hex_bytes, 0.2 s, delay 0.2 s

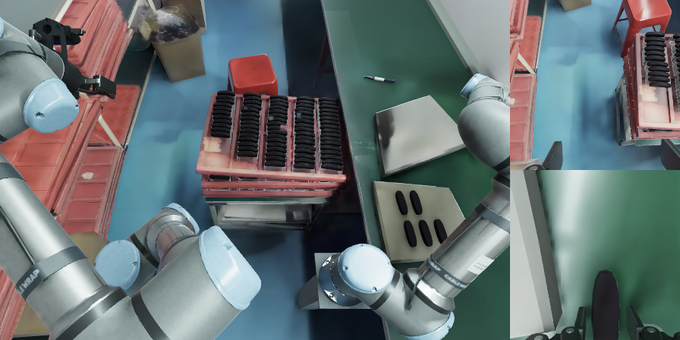R 856 919 617, 0 100 0, 98 0 22, 40. L -400 533 506, 2 89 45, 100 -1 -2, 88. Camera 936, -1 88 48, 100 1 0

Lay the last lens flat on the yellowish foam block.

7FE7FD80580080080089B800800800800800800000
